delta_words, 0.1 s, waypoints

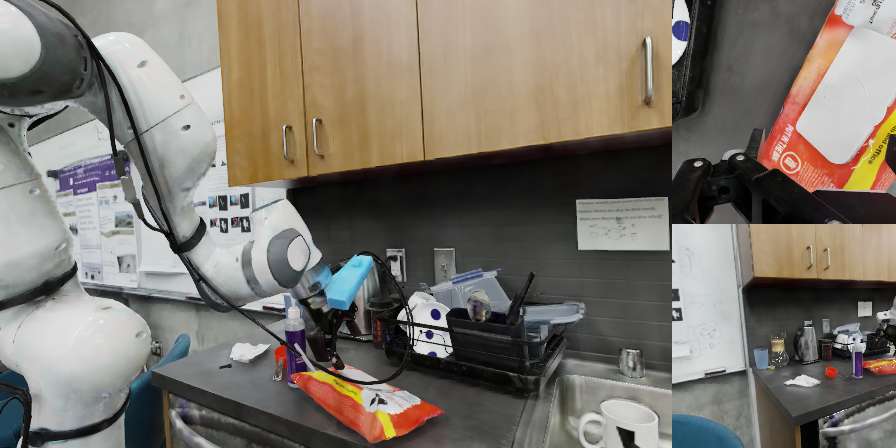R 12 276 745, 39 88 26, -43 43 -80, 85. Camera 387, 0 2 100, 100 6 0

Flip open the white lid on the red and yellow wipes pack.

R left 3 down 22 near 3 tipaway 0
